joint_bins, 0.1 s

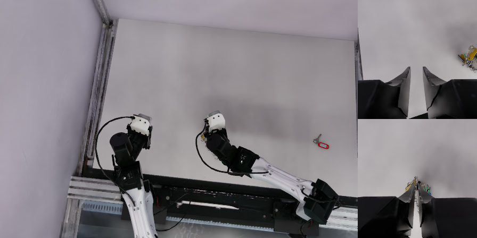R joints 64 100 75 -16 28 22, 265 85 160, 71 40 -57, 49 -87 0, 1. L joints 21 39 45 -37 32 17, 242 315 232, 87 -24 -43, -26 -97 2, 19. Camera 11 173 1369, 23 3 -97, 11 -99 0

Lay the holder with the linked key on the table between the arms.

129 130 130 125 129 131 0 128 128 128 128 128 128 60
